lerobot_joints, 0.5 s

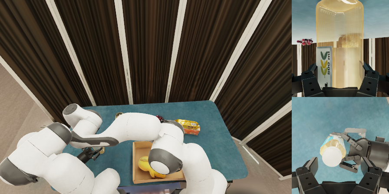R joints 43 31 27 -84 -14 112 143, 307 379 257, -1 1 -100, -90 44 1, 68. L joints 47 17 13 -159 -85 101 -50, 328 380 99, 80 -54 -25, 56 83 0, 57. Camera -75 12 1107, 66 1 -75, 0 -100 -1
{"right_j1.pos": 42.9, "right_j2.pos": 30.9, "right_j3.pos": 26.9, "right_j4.pos": -83.9, "right_j5.pos": -14.0, "right_j6.pos": 112.1, "right_j7.pos": 142.6, "right_grip.pos": 80, "left_j1.pos": 46.8, "left_j2.pos": 16.8, "left_j3.pos": 13.2, "left_j4.pos": -158.5, "left_j5.pos": -85.3, "left_j6.pos": 100.5, "left_j7.pos": -49.8, "left_grip.pos": 67}

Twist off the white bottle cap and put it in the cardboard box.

{"right_j1.pos": 43.5, "right_j2.pos": 34.0, "right_j3.pos": 26.5, "right_j4.pos": -80.0, "right_j5.pos": -15.4, "right_j6.pos": 110.4, "right_j7.pos": 142.3, "right_grip.pos": 80, "left_j1.pos": 46.8, "left_j2.pos": 16.8, "left_j3.pos": 13.2, "left_j4.pos": -158.5, "left_j5.pos": -85.3, "left_j6.pos": 100.5, "left_j7.pos": -49.8, "left_grip.pos": 19}
